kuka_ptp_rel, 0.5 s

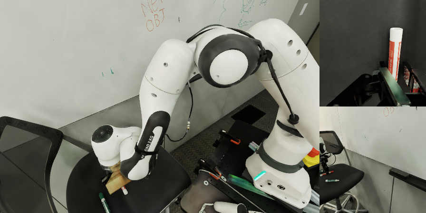R joints 32 48 9 -108 -21 155 68, 444 415 -91, 1 0 -100, 19 98 0, 30. Camera 93 528 653, 51 -55 -67, -74 -68 0

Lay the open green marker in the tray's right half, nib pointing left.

PTP_REL {A1 -1.68, A2 -8.69, A3 -0.49, A4 -9.00, A5 2.60, A6 1.09, A7 4.22}
GRIP(41.7)
